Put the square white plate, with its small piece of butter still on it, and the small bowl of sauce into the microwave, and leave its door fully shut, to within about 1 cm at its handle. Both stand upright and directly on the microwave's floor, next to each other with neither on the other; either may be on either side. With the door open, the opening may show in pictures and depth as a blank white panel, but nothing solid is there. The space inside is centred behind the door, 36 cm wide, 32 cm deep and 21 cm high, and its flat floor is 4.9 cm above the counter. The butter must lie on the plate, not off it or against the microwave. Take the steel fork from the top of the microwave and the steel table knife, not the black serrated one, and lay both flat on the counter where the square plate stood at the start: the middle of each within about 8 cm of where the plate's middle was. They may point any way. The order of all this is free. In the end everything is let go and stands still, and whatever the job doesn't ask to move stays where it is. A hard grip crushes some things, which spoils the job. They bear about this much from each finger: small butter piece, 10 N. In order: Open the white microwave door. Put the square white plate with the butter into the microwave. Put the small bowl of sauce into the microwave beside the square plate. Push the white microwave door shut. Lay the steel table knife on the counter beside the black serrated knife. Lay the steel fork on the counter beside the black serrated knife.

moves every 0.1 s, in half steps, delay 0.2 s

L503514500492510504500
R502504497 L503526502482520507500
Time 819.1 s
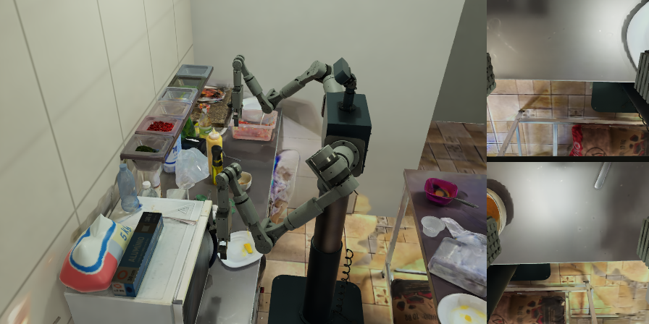C535 R494783749500600501516499599081e535760755 L487800532501600499510501599083e524778523

R502504497 L509546501470536510500
R501502498 L510562503459548515500
R500502497 L515570503451554516500
L515570503447560515500
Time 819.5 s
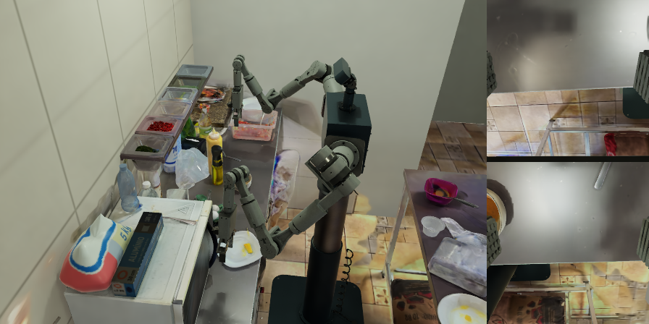C535 R494783749500600501516499599081e535760755 L488807532492598482528519594082e530781519

L514556508447562511495
L513542512445564507495
L509524521444564506491
L508512526443564503495
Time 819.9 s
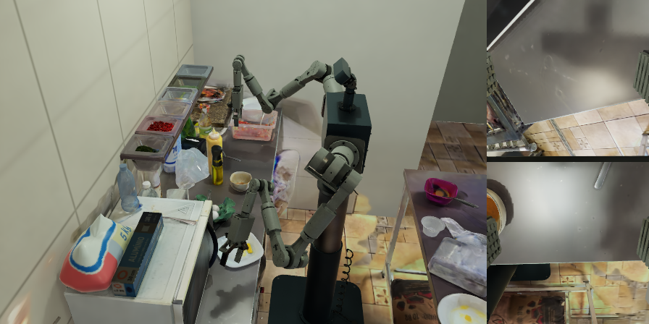C535 R494783749500600501516499599081e535760755 L490819533468584456559554559080e540783510

L505500531443566500492
L502492534442566498494
L500486537440566498490
L500484537441566499495e479492515
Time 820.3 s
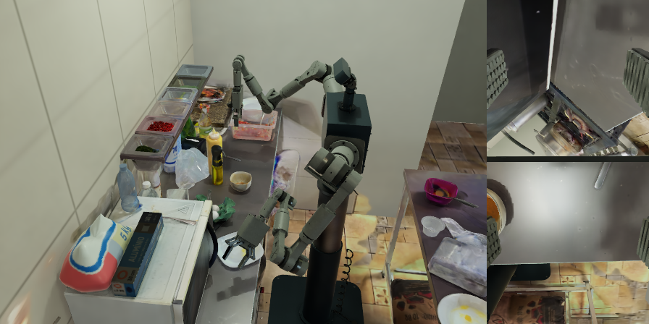C535 R494783749500600501516499599081e535760755 L491822538442562447574567498070e537782510

L504486538442566498491e481490509
L506486536442564498494
L502488538442564498491
L502488538441566499495
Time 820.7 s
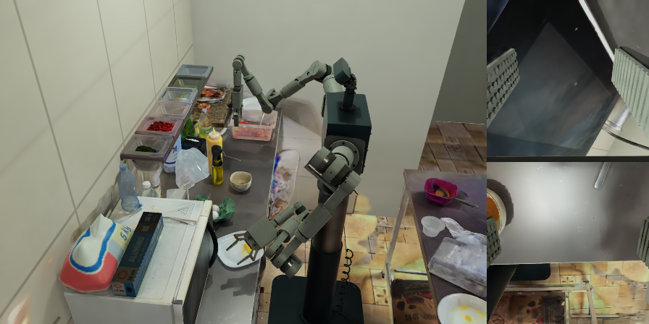C535 R494783749500600501516499599081e535760755 L492819544419541458559550436058e531779513

L501486536446560500491
L504488532451554499495
L502490524466540500500e476478492
L499494514478524499500e489488487
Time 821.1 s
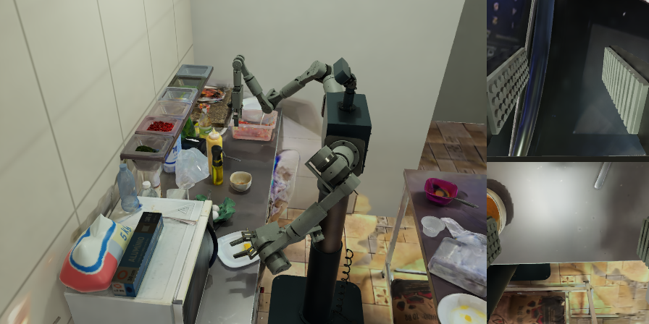C535 R494783749500600501516499599081e535760755 L493817552406531484521514403047e523774514

L500496507490510500500
L498496506
L499498504
L499498504
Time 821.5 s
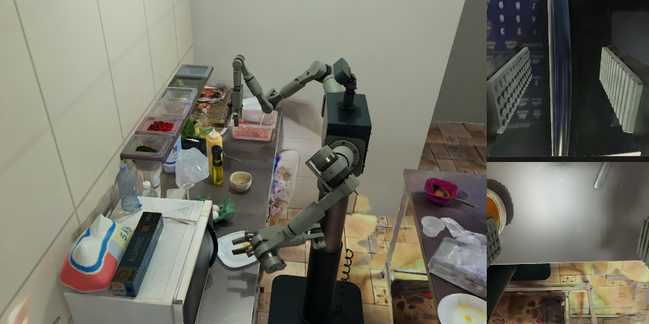C535 R494783749500600501516499599081e535760755 L493816554405530494506499400046e520771512

L499498504
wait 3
L476502500
L451506499
L428506497
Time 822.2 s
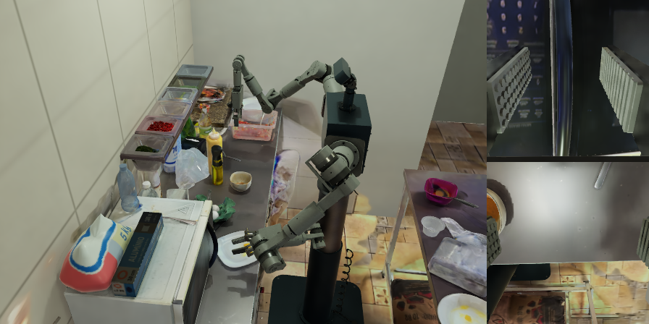C535 R494783749500600501516499599081e535760755 L492816554405530495505500400046e519770512

L415510497
L431508496e484472471
L455506497e497486473
L479504495500498500466
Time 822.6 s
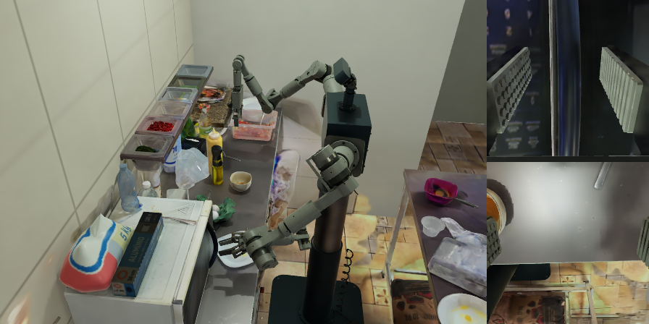C535 R494783749500600501516499599081e535760755 L479818555405530495505500400046e513764510

L495500496500500500466
L500500500500500500477
L499500502498502499495
L499500502500502500495
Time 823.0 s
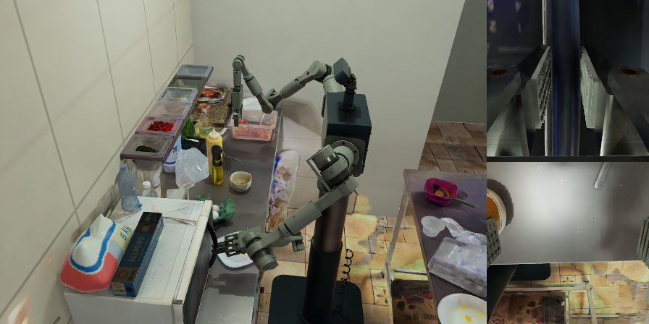C535 R494783749500600501516499599081e535760755 L473819554405529495506501400017e513762507

L500500500499500502495
L502502501498500499505
hold
hold
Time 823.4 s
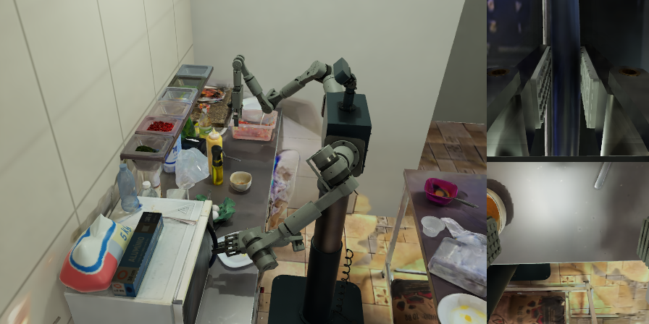C535 R494783749500600501516499599081e535760755 L473819554405529495506501400018e513762506

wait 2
L521500491500504500500
L542500483500510500500
L573502471500516500500
L597500462500520500500
L608502447498522499500e554514430
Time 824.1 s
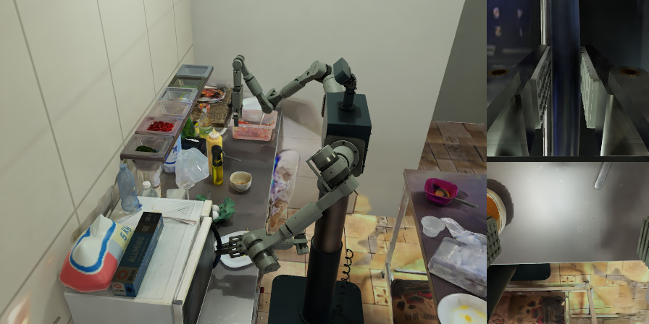C535 R494783749500600501516499599081e535760755 L480819552404529500500501400018e515763503

L609504439498524499500e561508420
L606504429498524496500
L601508423496522495500
L593506417496522492500
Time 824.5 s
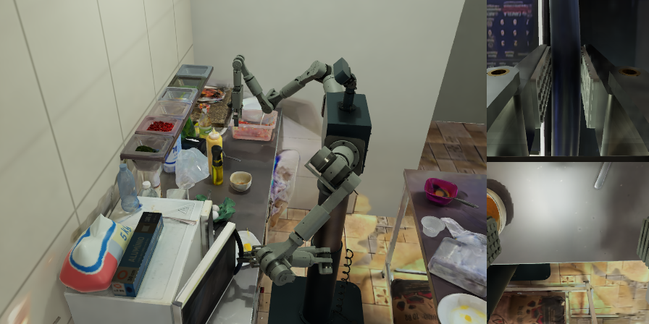C535 R494783749500600501516499599081e535760755 L502818541406530517482501402018e525764490

L588504413495524489500
L583502407495524486500e533444418
L578502403493522485500e529434420
L569500392491522486500
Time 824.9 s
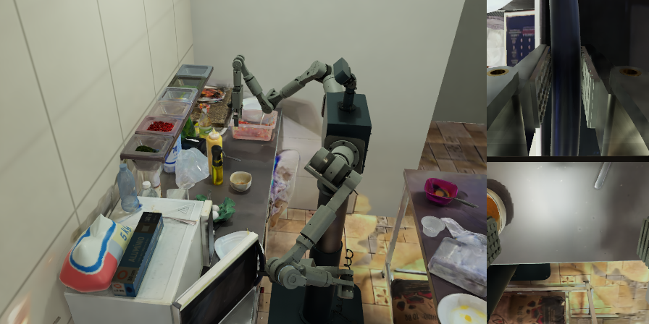C535 R494783749500600501516499599081e535760755 L521819525413535534464501407018e532758475

L563502390489524485500
L555502384489524485500
L548502387491522486500
L540498381489524487500
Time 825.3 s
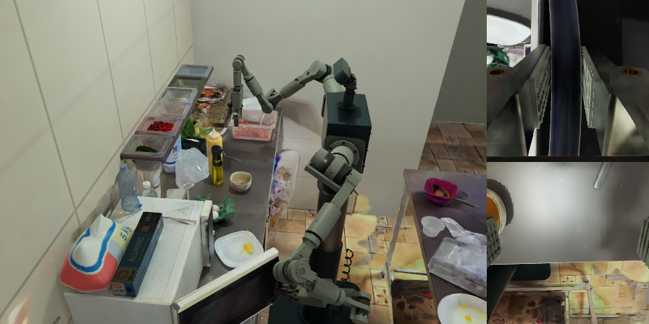C535 R494783749500600501516499599081e535760755 L535819506423546545450502413019e536746462

L534500379487524488500
L526500380487524488500
L518500377485524489500e518458476
L509500375485524489500e521466478
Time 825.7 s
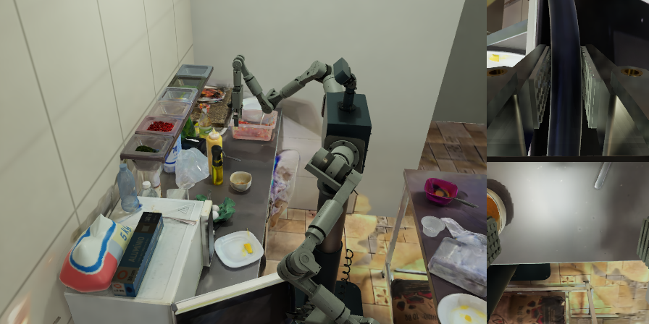C535 R494783749500600501516499599081e535760755 L546819478440558555434502425019e539734455

L502500378487524491500
L493500384486526492500
L492500392486524492490
L494500424491516496490
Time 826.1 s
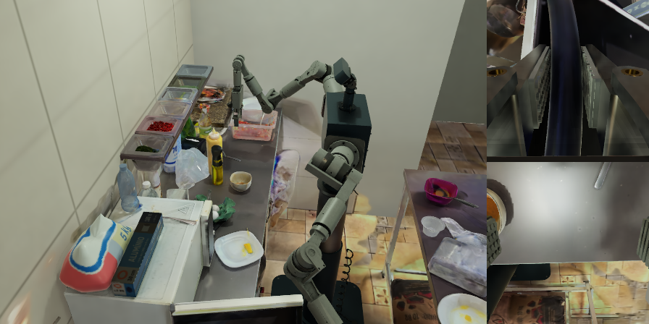C535 R494783749500600501516499599081e535760755 L548819455454567558423502436019e542728451

L499500447492512497504
L502502477496506499526
L501500496499502502526
L500500500501498498520
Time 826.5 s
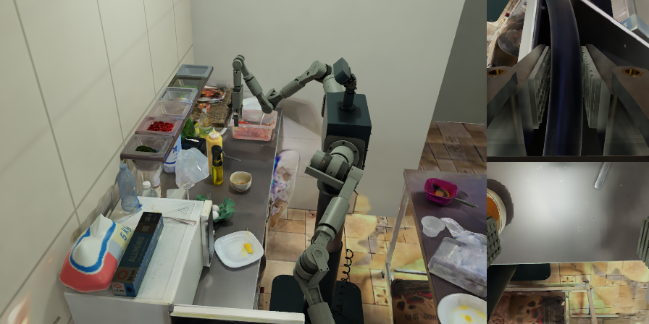C535 R494783749500600501516499599081e535760755 L545819437464573558415501447021e548729449

L500500500501498498505
hold
hold
hold
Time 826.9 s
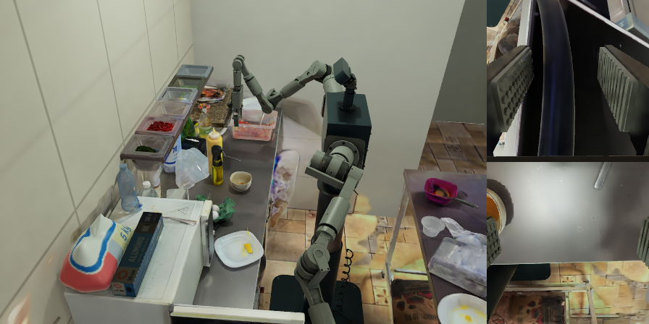C535 R494783749500600501516499599081e535760755 L545819436464574557415499448043e549728449

hold
hold
hold
hold
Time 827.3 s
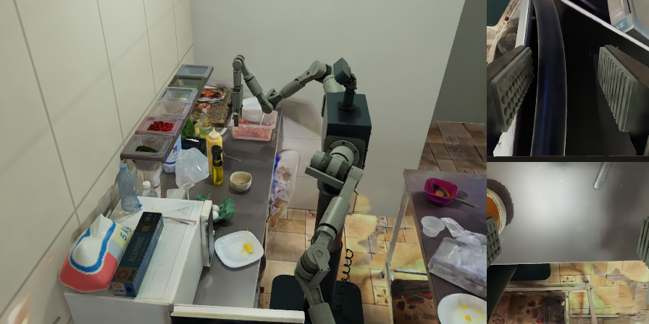C535 R494783749500600501516499599081e535760755 L545819436464574557415500447043e549728449

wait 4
L507484488
L515470476
L526462472501496498500
L532458474505492496500
L541476505517478490500
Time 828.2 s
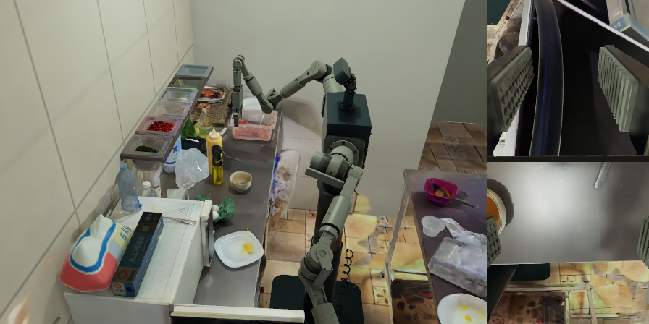C535 R494783749500600501516499599081e535760755 L547815434464573558415500447043e552728448

L547498537525464486500
L548520570536450482500
L553532593547440477500
L541538607545444476500
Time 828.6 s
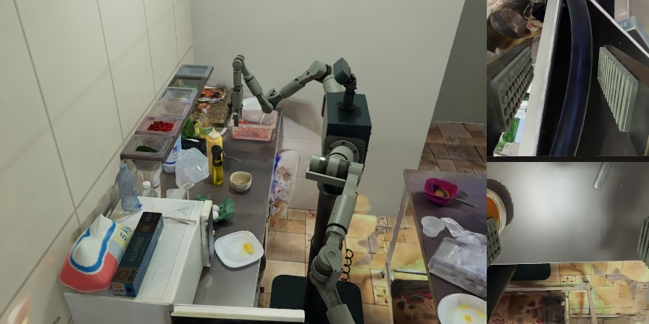C535 R494783749500600501516499599081e535760755 L555812437457568560429516431043e559729446

L528538617540446475500
L499536620537456477500
L480534622533466479500
L460528619526478482500
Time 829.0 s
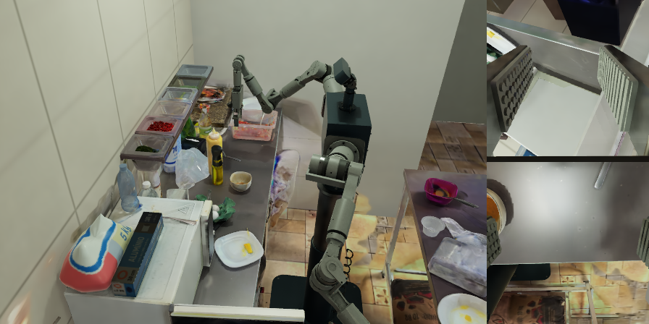C535 R494783749500600501516499599081e535760755 L563819460443558559468550420043e559739450

L448526618522486484500e432500522
L441522611519488487496e436494523
L437520613519490487500
L439522614518492486495
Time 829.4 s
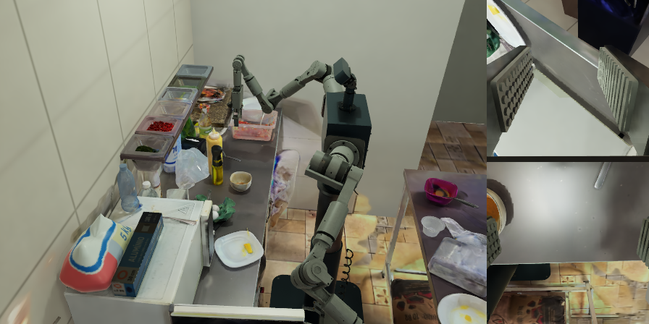C535 R494783749500600501516499599081e535760755 L556826486442555560489568427043e547743456

L440522612518492486500
L440522612519492487500
L441522615519492487500
L442520614518492486500
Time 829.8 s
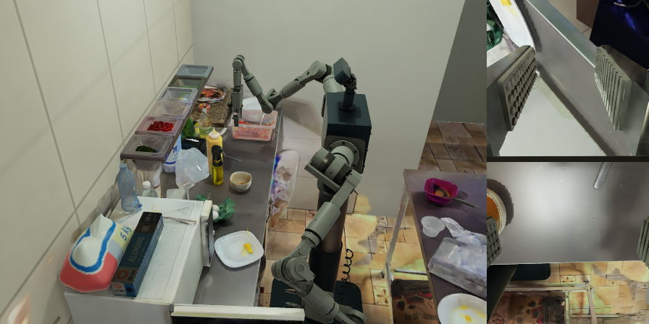C535 R494783749500600501516499599081e535760755 L544831509444553563502577437039e534744463

L442520614519492484500
L441520615521492485495
L442520616519492487495e466514547
L449518604517492487500e473512540
